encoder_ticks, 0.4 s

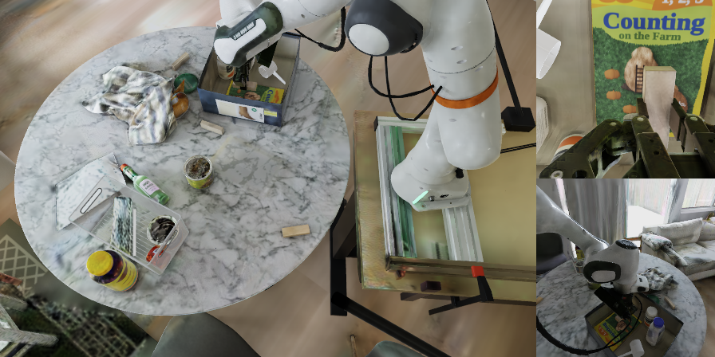R joints -5 29 -25 -114 21 139 -35, 523 -294 79, -2 2 -100, 16 99 2, 25. Camera 395 498 992, 3 -45 -89, -100 -7 0
1992,2378,1761,748,2285,3632,1650,25

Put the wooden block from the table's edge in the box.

1970,2433,1784,770,2312,3679,1631,0
